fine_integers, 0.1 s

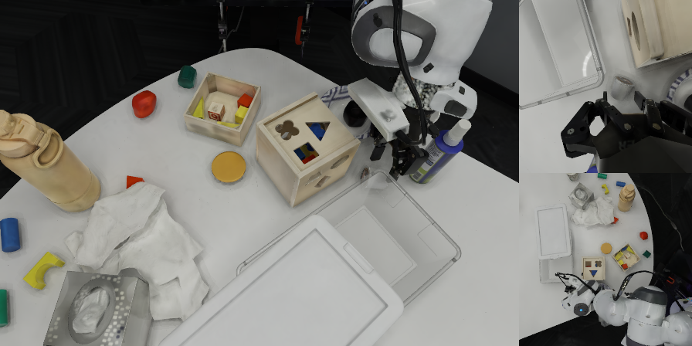R 577 234 60, 31 -8 -95, -91 -31 -27, 59. Camera 919 -13 704, -45 0 -89, -2 100 0
57709,23378,5988,-24053,17693,-4550,5940

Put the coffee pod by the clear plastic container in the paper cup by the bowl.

58654,23359,2691,-23990,17728,-4521,5940
